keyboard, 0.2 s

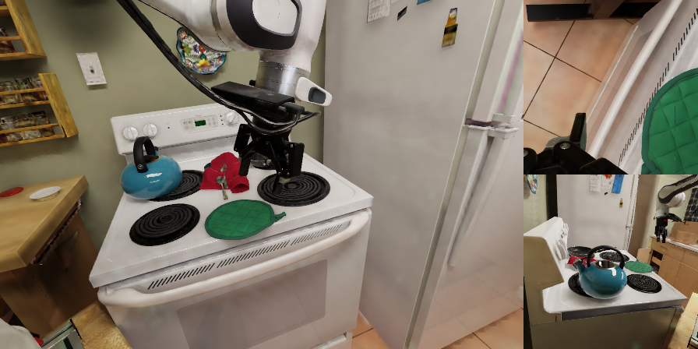R -25 218 416, -29 95 -10, -70 -14 70, 89. Camera 394, -4 43 90, 100 9 0

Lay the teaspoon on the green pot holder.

> a5 f1 w10 i1 q2 l1
